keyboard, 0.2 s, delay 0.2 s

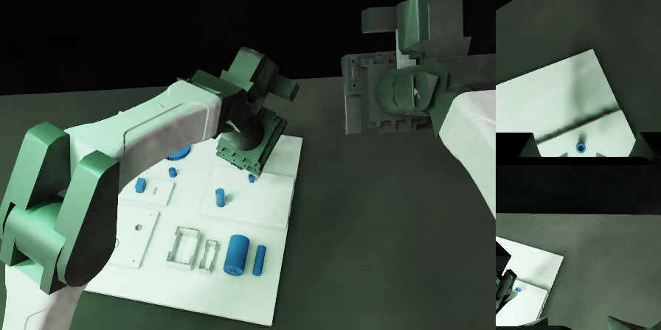R 181 502 478, -10 69 71, 99 2 13, 70. L 3 655 513, 28 86 42, 84 -1 -54, 32. Camera 717, 0 78 63, 100 0 0

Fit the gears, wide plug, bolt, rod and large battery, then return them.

R> x1 L> f5 w1
